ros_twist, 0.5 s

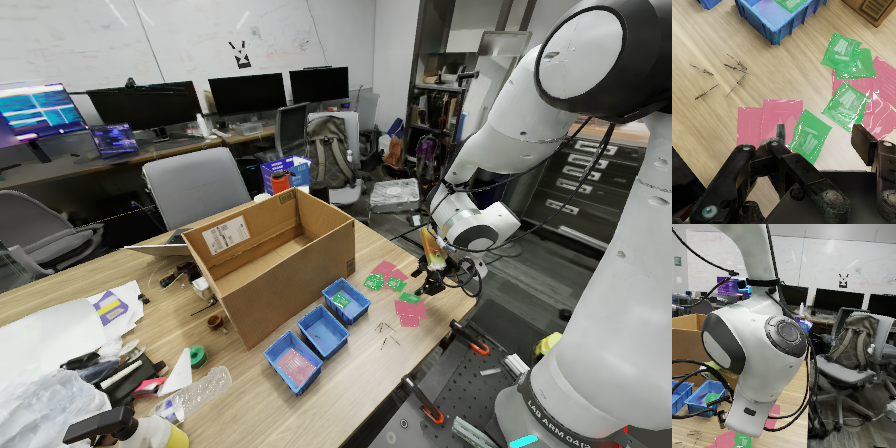R 377 -108 97, 41 35 -84, 73 -69 6, 61. Camera 99 395 738, 65 -47 -59, -62 -79 -5

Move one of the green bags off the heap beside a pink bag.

twist: {linear: {x: -0.011, y: -0.017, z: -0.098}, angular: {x: 0.40, y: 0.12, z: -0.75}}
gripper: {position: 0.062}
